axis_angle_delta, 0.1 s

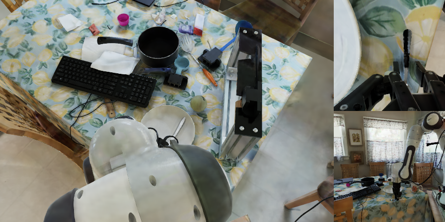R 429 11 13, 0 0 -100, -68 73 0, 24. Camera 136 -8 971, 43 -15 -89, -34 -94 0

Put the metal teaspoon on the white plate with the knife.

position: 0.0 0.0 0.0; rotation: -0.96 0.12 0.24 0.1; gripper: 2.2
